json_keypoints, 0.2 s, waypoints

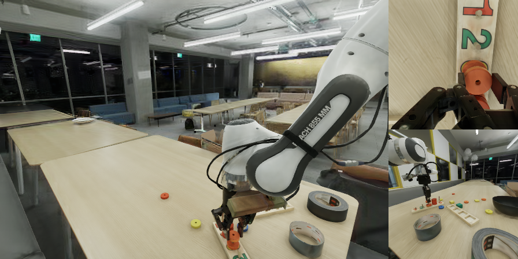R 446 147 55, 0 0 -100, 50 87 0, 36. Camera 195 557 500, 69 -68 -25, -71 -71 -2
{"arm": {"points": [446.3, 147.2, 175.3, 432.4, 123.3, 55.2, 460.4, 171.7, 55.3]}}

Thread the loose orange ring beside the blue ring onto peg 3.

{"arm": {"points": [444.7, 146.1, 161.3, 440.0, 137.4, 41.3, 450.0, 154.8, 41.3]}}
